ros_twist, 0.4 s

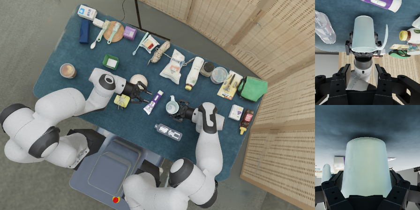R 495 -169 60, -15 88 -45, -99 -16 1, 69. L 466 -15 190, 15 -88 -44, 98 17 0, 38. Camera 341 -152 1405, 9 5 -99, 49 -87 0

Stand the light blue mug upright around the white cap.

right_twist: {linear: {x: 0.000, y: -0.001, z: -0.001}, angular: {x: 0.00, y: 0.00, z: 0.00}}
right_gripper: {position: 0.029}
left_twist: {linear: {x: 0.000, y: 0.000, z: 0.000}, angular: {x: 0.00, y: 0.00, z: 0.00}}
left_gripper: {position: 0.038}
